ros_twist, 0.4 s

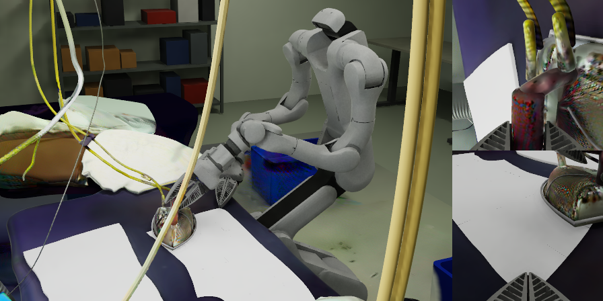R 411 36 16, 50 71 -50, 82 -58 0, 0. L 610 149 100, 78 2 -62, -62 11 -78, 31. Camera 977 1618 826, -33 -88 -34, -94 35 0

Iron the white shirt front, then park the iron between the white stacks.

right_twist: {linear: {x: 0.000, y: 0.000, z: 0.000}, angular: {x: 0.00, y: 0.00, z: 0.00}}
right_gripper: {position: 0.000}
left_twist: {linear: {x: 0.001, y: -0.001, z: -0.005}, angular: {x: 0.00, y: 0.00, z: 0.00}}
left_gripper: {position: 0.000}
